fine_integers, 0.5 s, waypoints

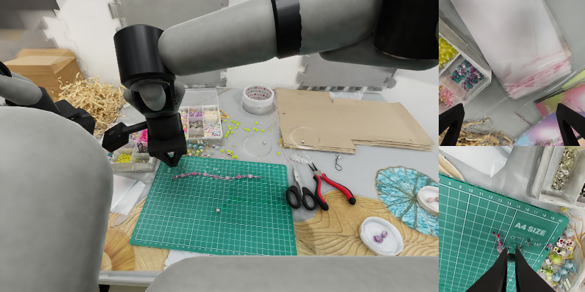R 368 161 44, -1 0 -100, 97 23 0, 7. L 366 372 74, -1 0 -100, -76 65 1, 89. Base. Camera 66 61 404, 70 0 -72, 0 -100 1
36798,16091,4412,-19452,-24592,18,715,36636,37214,7372,13060,-28516,-114,8899,0,0,0

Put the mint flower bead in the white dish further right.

35785,13265,6724,-19273,-24610,96,0,36663,37199,7369,13069,-28520,-107,8899,0,0,4
